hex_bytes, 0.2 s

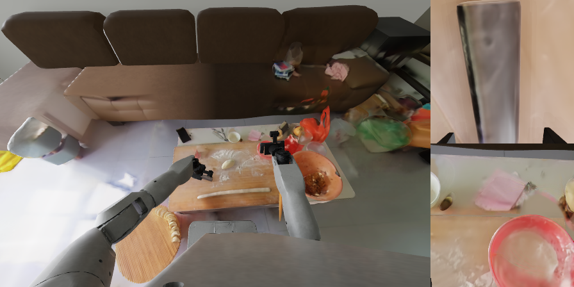R 337 729 437, 5 62 78, 99 -12 3, 89. L -97 964 309, 18 98 -7, -32 -1 -95, 53. Base. Camera 1437, 0 86 52, 100 0 0

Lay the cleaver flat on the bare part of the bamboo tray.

80080080080080080001F7ED8038417FA7FD7FD677800800800
